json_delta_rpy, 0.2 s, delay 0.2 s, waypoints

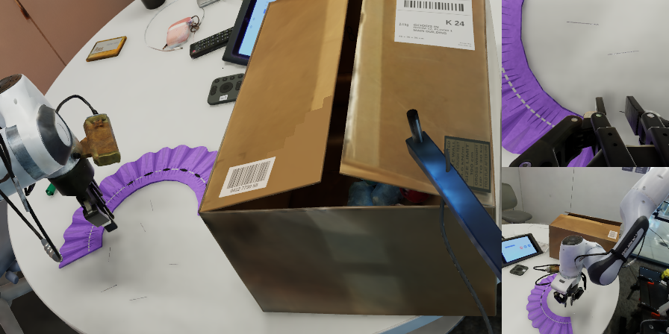R 546 281 48, -4 -1 -100, -76 -65 3, 27. Camera -4 -561 871, 56 48 -67, 31 -88 -36

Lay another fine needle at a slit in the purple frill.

{"arm": {"position": {"x": -75.4, "y": -26.8, "z": 10.0}, "rotation": {"roll": 0.4, "pitch": -1.8, "yaw": -1.9}, "grip": 0.30}}
